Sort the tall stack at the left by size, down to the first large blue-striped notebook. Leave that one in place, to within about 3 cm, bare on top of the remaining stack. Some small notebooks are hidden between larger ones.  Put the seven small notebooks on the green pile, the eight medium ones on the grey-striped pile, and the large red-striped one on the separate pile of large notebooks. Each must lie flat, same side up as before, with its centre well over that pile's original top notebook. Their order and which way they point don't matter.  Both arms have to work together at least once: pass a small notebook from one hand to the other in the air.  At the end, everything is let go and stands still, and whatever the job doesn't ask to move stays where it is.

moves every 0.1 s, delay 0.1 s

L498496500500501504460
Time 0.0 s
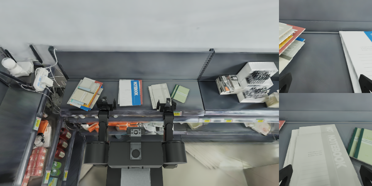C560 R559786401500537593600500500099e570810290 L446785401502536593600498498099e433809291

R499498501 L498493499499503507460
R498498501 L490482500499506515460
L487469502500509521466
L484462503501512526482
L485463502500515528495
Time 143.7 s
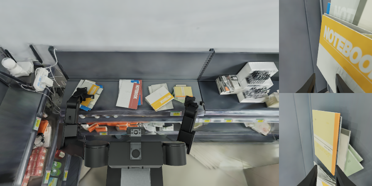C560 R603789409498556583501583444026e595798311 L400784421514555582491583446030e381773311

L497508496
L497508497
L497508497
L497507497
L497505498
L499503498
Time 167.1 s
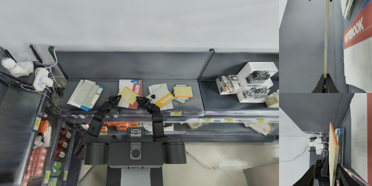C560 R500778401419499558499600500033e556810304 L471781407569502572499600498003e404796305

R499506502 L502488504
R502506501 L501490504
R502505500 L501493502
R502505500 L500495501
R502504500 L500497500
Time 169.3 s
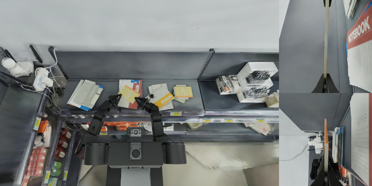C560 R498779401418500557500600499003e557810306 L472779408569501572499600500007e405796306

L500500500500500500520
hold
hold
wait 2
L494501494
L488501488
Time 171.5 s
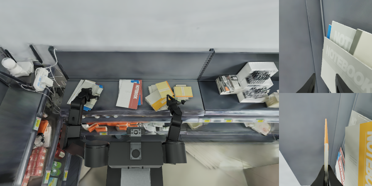C560 R566779410472508596502600492003e571809297 L408784421517554582490584447029e384776312

R564507513497515500498 L477518504497497501500
R561513511496513500498 L489515499497498501500
R562516509495512500498 L492510497497499501500
R550521507494510500498 L495506497
R540523506494508499498 L494507496
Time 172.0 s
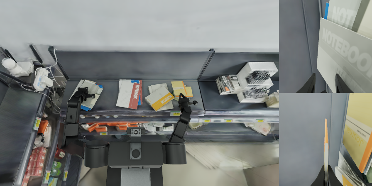C560 R593784416492514599500599486003e575807302 L401787423514556582492583445029e383774312

R522522503496504500498 L494506496
R513520501497502500498 L494506497
R507511499 L494504497
R506506498 L496503498
R505502498 L498502498
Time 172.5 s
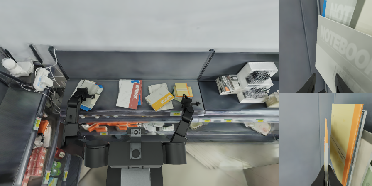C560 R600792418496519598500598481003e578806303 L400787423513556582491583444029e382773312

R505502498 L500503499
R505502498 L500503499
R505502498 L500503499
R505501498 L500502499
R504501499
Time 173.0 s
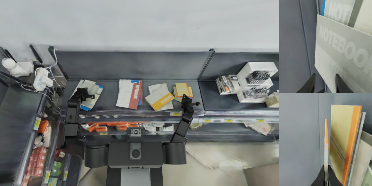C560 R601792417497519598500598481003e578806303 L400788423513557581491582444029e382773312

R502501499e496501502
hold
hold
R496501501
R496501501
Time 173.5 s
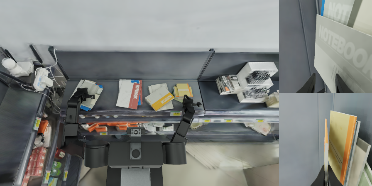C560 R603792417499520598501598480003e578807302 L400788422513557581491582444029e382773312

R496501501
R496501501
R497500500
R499500500
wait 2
R500499500500500501524 L500506500
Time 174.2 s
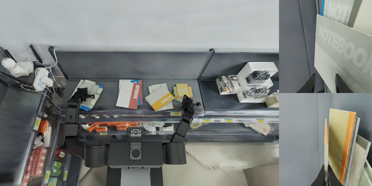C560 R602792417498520598501598480003e577807303 L400788422513557581491582444029e382773312

R500499500500500501524 L500512500
R500499500500501500518 L500512499
L501507499
L499503494
L497503488
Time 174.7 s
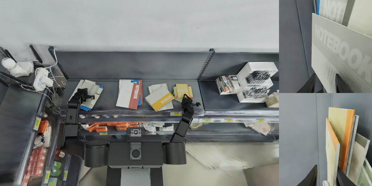C560 R601793417498520598500598480026e577807303 L399790422513556582491583445029e382774310

R501499501 L494504476
R501499501 L491504469
L490504467
L491503468
L495503475
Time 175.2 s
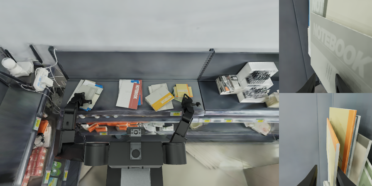C560 R601792417498520598500598480026e577807303 L395790411512556582491583445029e379773300

L497502481
L500503490
L502503495
L503499497
L503494497
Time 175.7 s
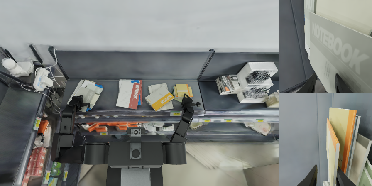C560 R601792417498520598500598480026e577807303 L393790406512556582490583445029e377773293

R501498500496500500500 L502487494501500499500
R501496500491500500500 L500481492503500499500
R500486502486499498500 L495483477509501498500e496496466
R501477503481498496500 L490487465514501498500e498497445
R501475498485498495500 L486499453514500498500
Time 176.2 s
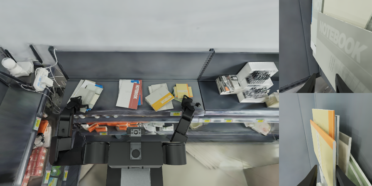C560 R602796416498541591495591459026e581805307 L391786399514550585492586450029e377773285

R501480492489498495500 L489498455518500497500
R499492478491498497500 L490498460522499495500
R500493470495498497500 L492504462523498493500
R502490472499499496500 L490510470519497494500
R502493478500499497500 L486517476514496495500e531520477
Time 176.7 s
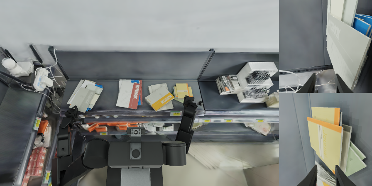C560 R601789409498556583498583444026e592799311 L388784380519515597495599486029e387778257

R502493489 L488526487509497496500
R505496494 L491536493506497497500
R503499496 L497529504503497496500
R503500496 L504518515501498496500
R503500497 L508497524503499499500
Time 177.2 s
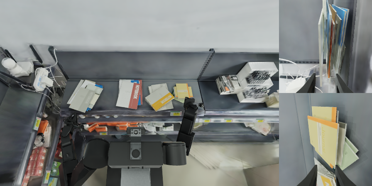C560 R601787406498555583500583445026e593799308 L384796375517503599499600498029e397786253

R503500497 L508491526503499499500
R503500497 L508493523
R501500498 L507493520
Re496501502 L504495513
Re496502503 L502495508
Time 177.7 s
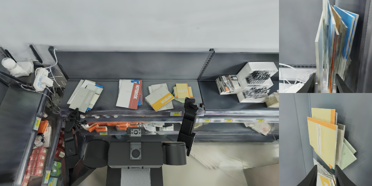C560 R602787405498556583501583444026e594799308 L388796383516501599499600499029e397789260

L500496505
R495501502 L500496505
R497501501 L501495505
R497501501 L501495505
R498501501 L501496503
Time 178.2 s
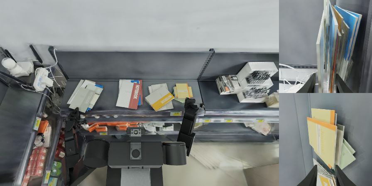C560 R602788404498556583501583444026e594799308 L388795384516501599499600500029e397789261

L501498502
hold
hold
hold
hold
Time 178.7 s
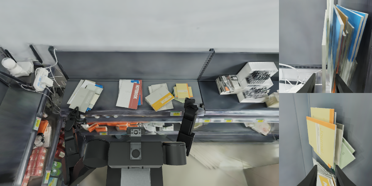C560 R602788404498556583501583444026e593799308 L388794385516500599499600500029e397789262

hold
L501500500500500499472
L501500500500500499472
L500499500501500500485
hold
hold
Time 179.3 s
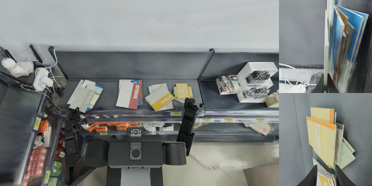C560 R602788404498556583501583444026e593799308 L388794385516500599499600501003e397790262

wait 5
L499494498501500499498
L499487496502500499498
L509479492503501500498
L519473488504502500498
L541477480503505500498
L556485476501506501498
L568488477500507501498
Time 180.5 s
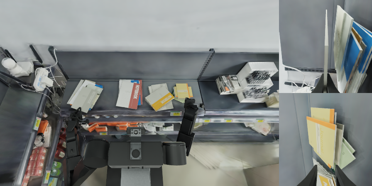C560 R602788404498556583501583444026e593799308 L396788381518497598500600503003e399789258

L574486481500509500498
L576484488501510500498e504500495
L574484494501509501498e501503505
L575486501500511501498
L573482507502511500498
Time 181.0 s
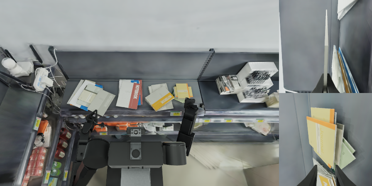C560 R602788404498556583501583444026e593799308 L429787377528502596499600498003e405792256

L572476514504510499498
L571477513503510499498
L571480512503510499498
L570480512503510499498
L569482512502509499498e520514550
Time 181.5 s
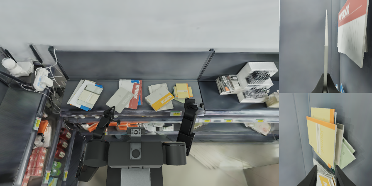C560 R602788404498556583501583444026e593799308 L463783385542504591498600497003e412801274

L568481512502509499498e522511551
L566486511501510500498
L564490512501509499498
L561497513499508501498
L559502513497508502498
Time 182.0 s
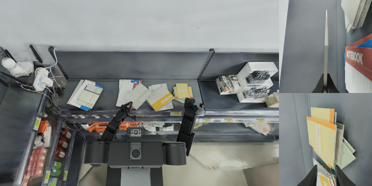C560 R602788404498556583501583444026e593799308 L496777391555503583498600498003e425807298

L557501512497508502498
L556503512497508502498e526494541
L554505512497508503498e523491540
L553507512497509504498
L544511510496507503498
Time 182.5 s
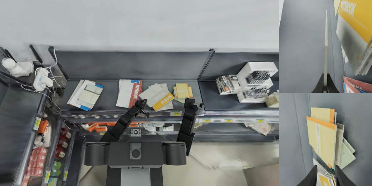C560 R602788404498556583501583444026e593799308 L524779398565510575493599493003e439805317

L536516507496506504498
L518520505496503504498
L507519503497501503498
L501509501e493497505
L500503499e492497505
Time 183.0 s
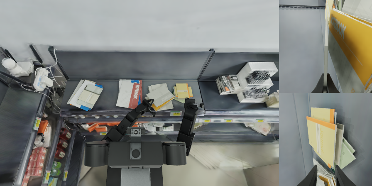C560 R602788404498556583501583444026e593799308 L536786401569518570488598487003e446803324

hold
L493501503
L493502502
L494502502
L496501501
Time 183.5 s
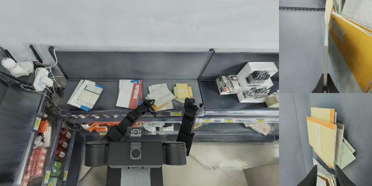C560 R602788404498556583501583444026e593799308 L537786401570518569488598487003e446803325

hold
hold
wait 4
L500498500497500503528
L501497501494500506528
L503488501490500511520
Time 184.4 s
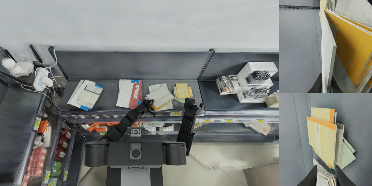C560 R602788404498556583501583444026e593799308 L535789401569525568482597482018e446802327

L504482500486500514500
L504476497489501510500e524482530
L499480494492500507500e516486521
L485491490496498505500
L481492485498498499500
